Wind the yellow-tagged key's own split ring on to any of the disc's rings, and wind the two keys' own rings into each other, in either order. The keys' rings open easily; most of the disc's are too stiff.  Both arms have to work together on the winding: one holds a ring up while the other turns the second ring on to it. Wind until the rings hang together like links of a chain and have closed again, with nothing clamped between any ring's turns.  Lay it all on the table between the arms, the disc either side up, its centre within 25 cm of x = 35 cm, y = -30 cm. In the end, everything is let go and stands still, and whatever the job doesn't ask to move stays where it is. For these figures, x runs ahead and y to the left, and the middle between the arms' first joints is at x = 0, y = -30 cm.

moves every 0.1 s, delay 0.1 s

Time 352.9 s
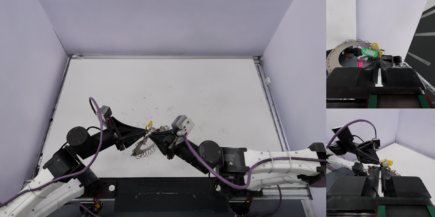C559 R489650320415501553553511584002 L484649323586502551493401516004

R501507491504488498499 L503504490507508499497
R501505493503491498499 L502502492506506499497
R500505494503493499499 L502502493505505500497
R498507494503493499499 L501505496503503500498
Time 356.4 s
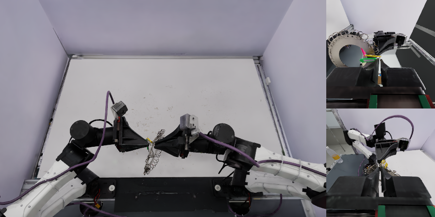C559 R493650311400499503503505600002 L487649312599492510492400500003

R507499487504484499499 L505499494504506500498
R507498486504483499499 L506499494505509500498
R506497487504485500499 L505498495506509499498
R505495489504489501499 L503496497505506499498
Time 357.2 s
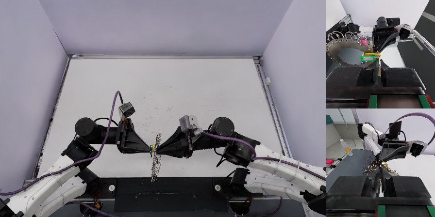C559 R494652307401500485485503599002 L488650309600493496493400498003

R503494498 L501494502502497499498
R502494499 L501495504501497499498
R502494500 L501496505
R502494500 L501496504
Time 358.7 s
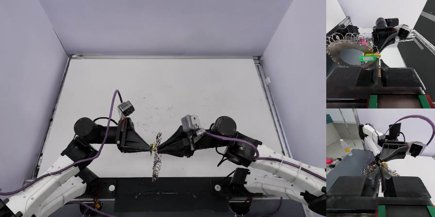C559 R495650308401499485485501599002 L489649309600491497491400496003

R503500492502487499499 L505500490505516501498
R503501488502484499499 L505501488506520501498
R502502487502481499499 L504502486506520501498
R501502485501480499499 L503502485506520501498
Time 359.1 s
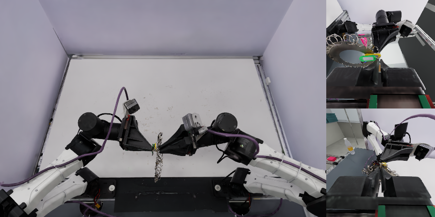C559 R496649307402500478478500598002 L490648309599493486492400495003

R501502486501482499499 L502502486505516500498
R501501486501482499499 L502502485505516500498
R501501488501481499499 L503502486505515500498
R501501490501483500499 L503501490504513500498
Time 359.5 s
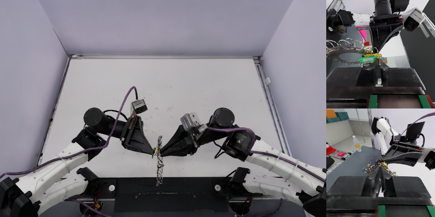C559 R497649304407502462462501593002 L491648305595494470492401492003

R501502493501488500499 L501502493503509500498
R501501495501493501499 L499503494503506500498
R501499496502495502499 L497502495502504500498
R500499497502496502499 L498502496502503500498
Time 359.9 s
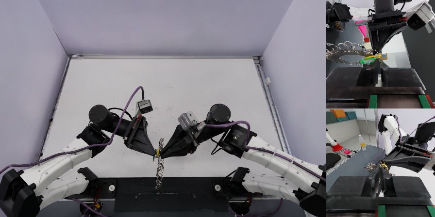C559 R497650303410502456456502590002 L493648305593495464492401492003

R500500497501496501499 L498503496502503500498
R500500497501496501499 L498503497
R500500498 L499503498
L499503499
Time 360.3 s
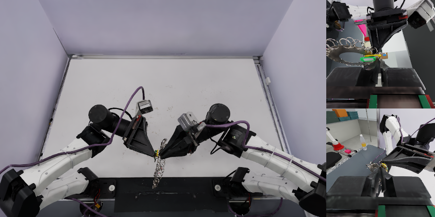C559 R497650302411502454454500589002 L492648304593495463491401491003

L500503500
L500502500
L500503500
L500503500
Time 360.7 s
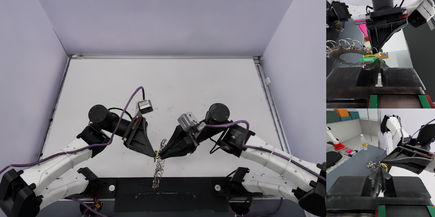C559 R497650302412502453453500588002 L492648304592495462491401490003

L500502500
L500502500
L500502500
L500502500
L500502500
L500502500
L500502500
L500502500
L500502500
L500502500
L500502500
L500502500
L500502500
R501500498500496500499 L502502497499503501498
R502500497500493499499 L504501494500506501498
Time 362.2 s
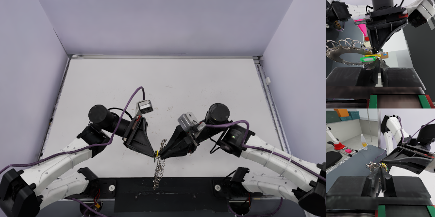C559 R497650302412502453453500588002 L492648304592495462491401490003

R502500496500492499499 L504501494500507501498
R502498496500490500499 L504498494501509501498
R502496496501490500499 L504495494503510500498
R502493496501488501499 L505494493504511499498
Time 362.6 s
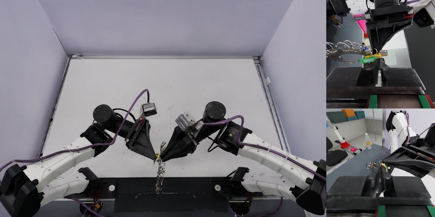C559 R498651301417503445445504583002 L493650302590497456493401493003

R502493495501487501499 L505494492504512498498
R501494498501491501499 L503495494504509498498
R500494500502495502499 L502496497503505498498
R499493502502499503499 L500495499502502498498
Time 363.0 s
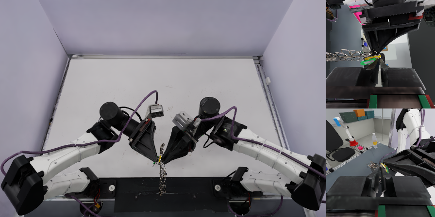C559 R499651299425503434434506575002 L495650300584498447492401492003

R498493502502501503499 L500495499502501498498
R498494502502501503499 L500495500
R498494502502501502499 L500496500
R498495502 L501496500
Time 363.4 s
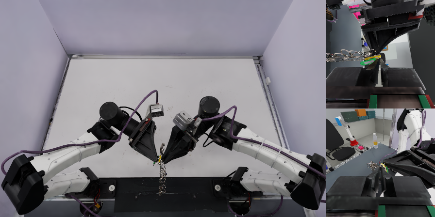C559 R499651299425503433434504575002 L495650300584498446491401491003

R498495502 L501496500
R499496502 L501497500
R499497502 L501498500
R499498502
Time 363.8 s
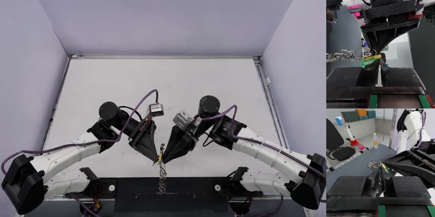C559 R499650299426503433433504574002 L494649300584497446490401490003

R499498502
R499498502 L501497500
R499498502 L501496499
R499498501 L501496499
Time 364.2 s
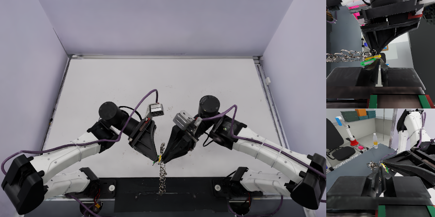C559 R499650299426503433433503574002 L495649300584497446490401489003

L501497498
L502498497
L502499497
L502499497
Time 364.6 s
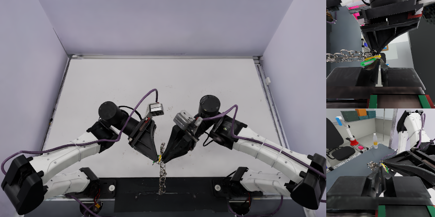C559 R499649299426503433433503574002 L495648300584497446490401490003

L501499497
R499501501 L501499498
R499501501 L501499498
R499501501 L501499498
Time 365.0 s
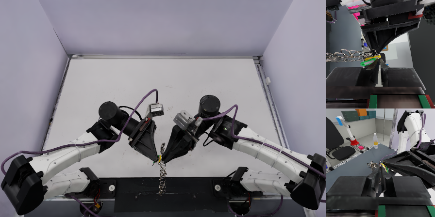C559 R499649299426503433433503574002 L495648300584497446490401490003

R499501501 L501499498
R499501502 L501498498
R499501502 L501498498
R499501501 L501497497
L501496497
L501496497
R499501502 L501496497
R499502502 L501496497
R499502501 L501496496
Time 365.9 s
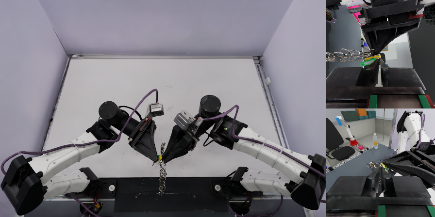C559 R499649299426503433433502574002 L495648300584497446491401491003

R499502501 L501496496
R499502501 L501496496
R499502501 L501496497
R499502501 L501496497
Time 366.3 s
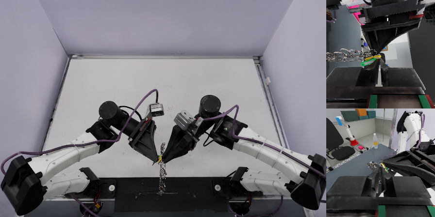C559 R499649299426503433433502574002 L495648300584497446491401491003

R499502501 L501496496
R499502501 L501496497
R499502500 L501497497
R499502500 L501497497
R499503501 L501497497
R499504501 L501497497
R499506501 L501497496
R500506501 L501497497
R500506501 L501496497
R500506501 L501496496
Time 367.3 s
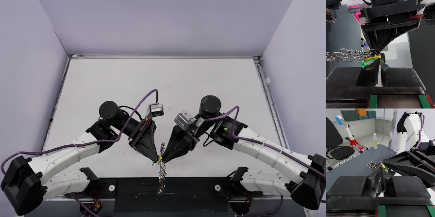C559 R499649299426503433433501574002 L495648300584498446491401491003

R500506500 L501496497
R500506500 L501496497
R500505500 L501496497
R500505500498500498499 L501496496
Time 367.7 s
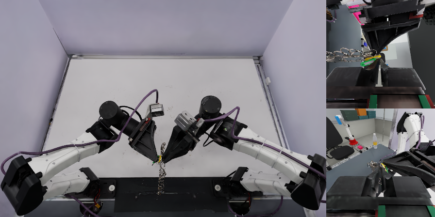C559 R499649299426503433433500574002 L495648300584498446492401491003

R500505500498500498499 L501495496
R500504500498500498499 L501495497
R500504500498500497499 L501495497
R499503501498500498499 L500494498
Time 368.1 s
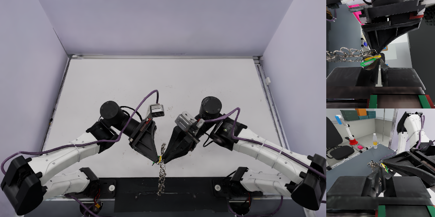C559 R499650299426502433433500574002 L495648299584498446492401492003

R499503501 L500494498
R499503501 L500494498
R499503501 L500494498
R499503501 L500494498
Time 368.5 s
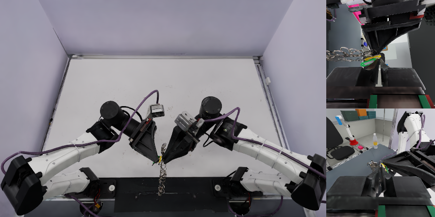C559 R499650299426502433433501574002 L495648299584498446492401492003

R499503501 L500494498
R499504501 L500495499
R499504501495501494499 L500495499
R499504501490501490499 L500495499
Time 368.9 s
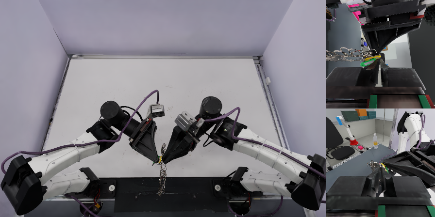C559 R499649299426502433433501574002 L495648299584498446492401492003

R499503501486501486499 L500495499
R499503501483501484499 L500495499
R499503501483501483499 L499494499
R499502501482501483499 L499494499
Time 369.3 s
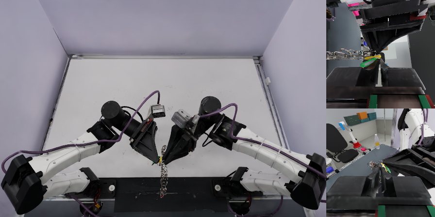C559 R499650298426502433433514573002 L495649299584498445493401492003

R499502502486501486499 L499494499
R499503502489501489499 L499495500
R499503502492501492499 L499496500
R499504503494501493499 L499496500
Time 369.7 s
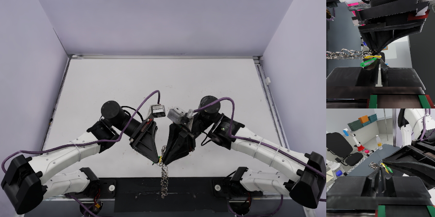C559 R499649298426502432435526572002 L495648299583498445492401491003

R499505503495501494499 L499497500
R499505503495501494499 L499498500
R499505502496501494499 L499498500
R499505502496501495499 L499498500
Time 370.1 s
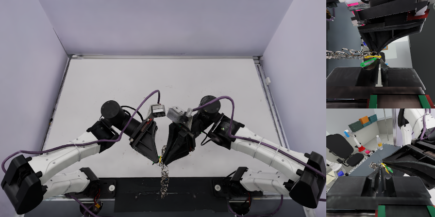C559 R499649298426502432436528571002 L495648299583498445492401491003

R499505502497500496499 L499498500
R499505503 L500498500
R499505503
R499506502
